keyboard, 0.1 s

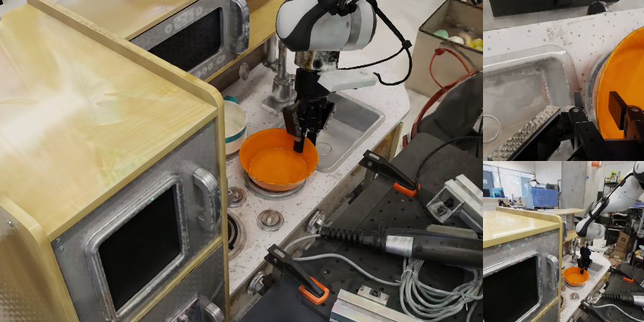R 133 876 908, -9 91 -41, -75 -33 -57, 33. Camera 991, 0 71 70, 100 0 0

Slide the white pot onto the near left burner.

> d1 f2 z5
